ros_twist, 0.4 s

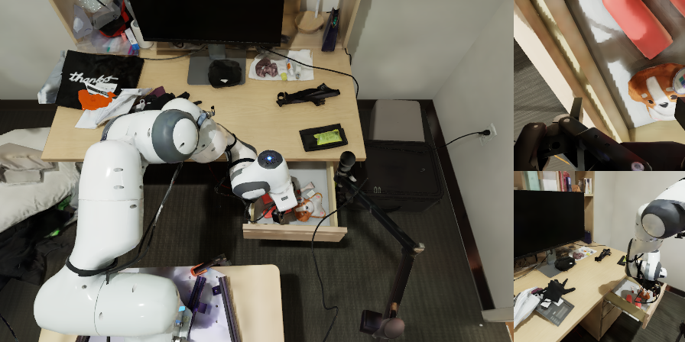R 350 -399 -77, -11 -21 -97, 89 -46 0, 87. Camera -67 -272 1080, 45 -2 -89, -4 -100 0

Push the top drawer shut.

twist: {linear: {x: -0.119, y: 0.041, z: 0.006}, angular: {x: 0.12, y: -0.02, z: -0.71}}
gripper: {position: 0.088}
